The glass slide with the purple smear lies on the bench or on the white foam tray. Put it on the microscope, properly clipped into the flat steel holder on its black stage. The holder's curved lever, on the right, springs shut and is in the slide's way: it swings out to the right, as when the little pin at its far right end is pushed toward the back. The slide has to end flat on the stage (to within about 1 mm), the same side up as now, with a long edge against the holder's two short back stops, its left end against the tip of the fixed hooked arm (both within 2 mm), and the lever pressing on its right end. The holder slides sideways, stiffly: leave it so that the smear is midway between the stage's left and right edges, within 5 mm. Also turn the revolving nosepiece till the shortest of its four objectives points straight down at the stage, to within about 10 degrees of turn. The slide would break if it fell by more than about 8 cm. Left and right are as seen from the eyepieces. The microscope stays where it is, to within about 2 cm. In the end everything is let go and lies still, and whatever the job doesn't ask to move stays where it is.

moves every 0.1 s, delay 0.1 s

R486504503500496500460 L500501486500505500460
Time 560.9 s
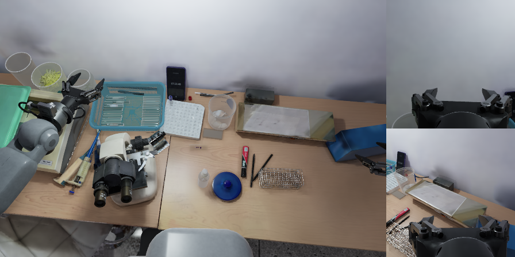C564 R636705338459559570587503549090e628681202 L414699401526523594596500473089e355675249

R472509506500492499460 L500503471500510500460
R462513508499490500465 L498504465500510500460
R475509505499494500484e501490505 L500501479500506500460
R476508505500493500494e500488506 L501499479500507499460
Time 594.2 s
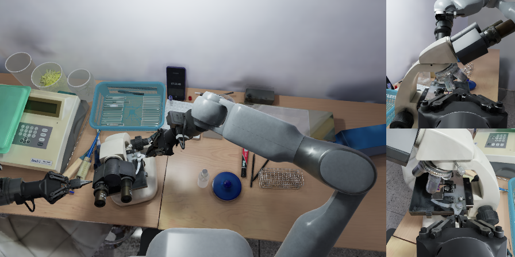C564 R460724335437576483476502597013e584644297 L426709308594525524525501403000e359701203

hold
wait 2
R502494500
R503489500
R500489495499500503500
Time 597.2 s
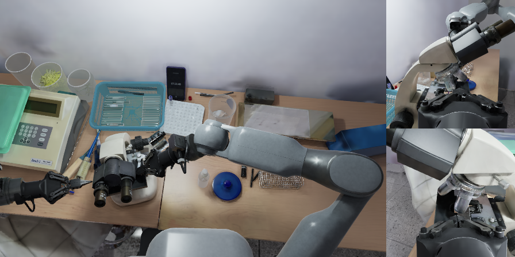C564 R450725318422559479476502597000e592653298 L426709308594525524525501403000e359701203

R500501502
hold
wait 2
R501499499 L495502498500501500540
R503498496 L489504497500501500540
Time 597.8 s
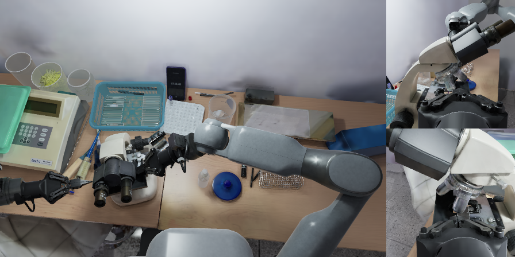C564 R450725319422559479475502597000e592653297 L426709308594525524524501403004e359701203

R509494497 L486505498499499500540
R514489501 L486506497499499500533
R520486505 L486506497500500500520
R523486507 L486505497500500500510e500491497
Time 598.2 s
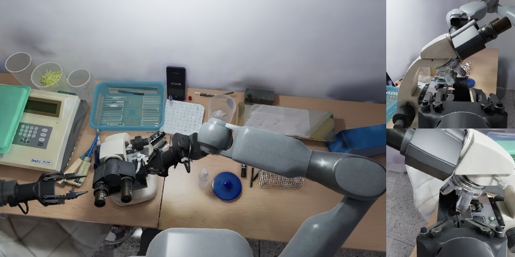C564 R454722318422559478475502597000e595653295 L421710306594525523524501403053e359701202

R525486511501501500540 L487505498e500490497
R524487513501501500540 L489504498
R521488512500501500540 L491503498
R517490510500501500533 L495501499
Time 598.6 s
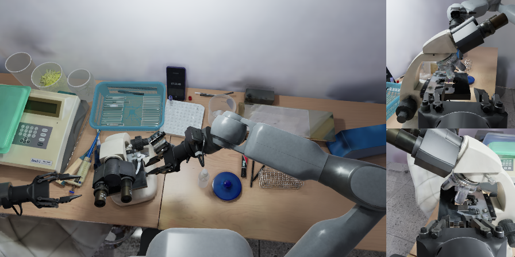C564 R463717321422559479475502597033e600652290 L416712305594526523524501403059e360699201

R514492509500501501520e510506494
R512494508500500501510e509506496 Le499491499
R509494506 Le499489499
R507495505
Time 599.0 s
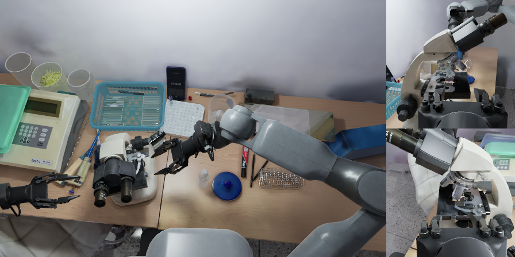C564 R468715323422559478475502597058e604653288 L415712305594525523524501403059e360698201

R507495504
R507495504
R507496504
R506497504
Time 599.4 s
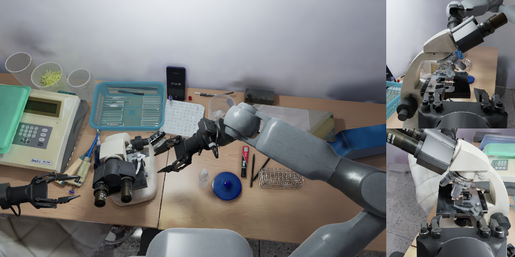C564 R471713325422559478475502597058e605654286 L415712305594526523524500403059e359697201

R504498503 Le500491499
R502498502 Le500492499
hold
hold
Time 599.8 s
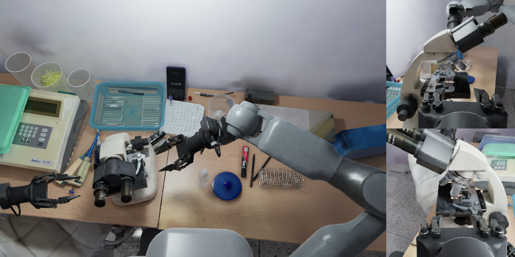C564 R472713325422559479475502597058e605654286 L415712305594525523524501403059e359695201

hold
hold
hold
hold
hold
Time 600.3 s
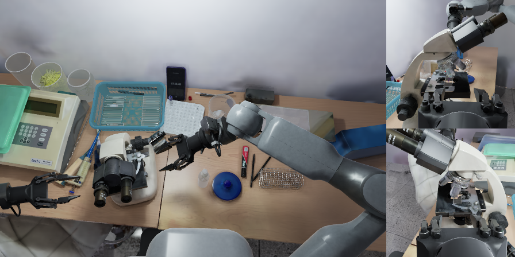C564 R472713326422559479475502597058e605654286 L415712305594526523524500403059e359695201

hold
hold
hold
hold
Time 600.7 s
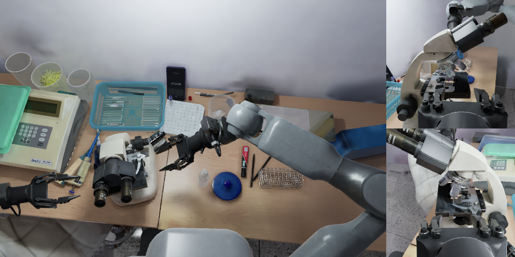C564 R472713326422559479475502597058e605654286 L415712305594526523524500403059e359695201

hold
hold
hold
hold
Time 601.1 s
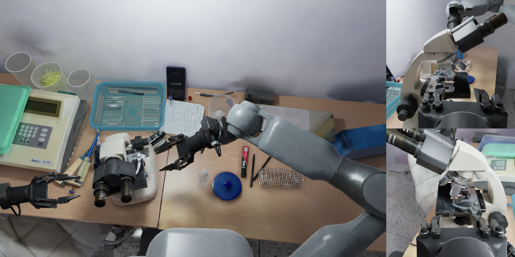C564 R472713326422559479475502597058e605654286 L415712305594526523524501403059e359695201

done
